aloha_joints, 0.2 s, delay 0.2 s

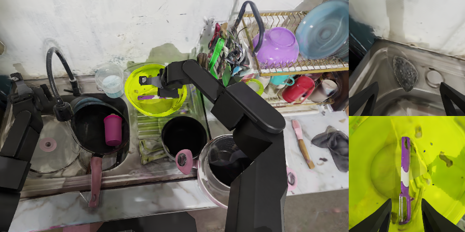R joints -68 26 73 -57 -39 50 49, 589 -142 92, 28 21 -94, 96 -10 27, 39. L joints 41 -23 -32 55 39 28 -30, 659 359 45, 78 25 -57, 30 -95 -1, 83. Camera 119 -74 823, 43 -12 -89, -14 -99 7
[0.711, -0.408, -0.557, 0.963, 0.675, 0.480, -0.531, 0.83, -1.190, 0.447, 1.273, -1.002, -0.678, 0.866, 0.848, 0.39]

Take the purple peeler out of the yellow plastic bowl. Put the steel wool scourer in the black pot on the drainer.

[0.816, -0.325, -0.548, 0.628, 0.697, 0.371, -0.362, 0.80, -1.148, 0.366, 1.297, -0.862, -0.604, 0.821, 0.770, 0.39]
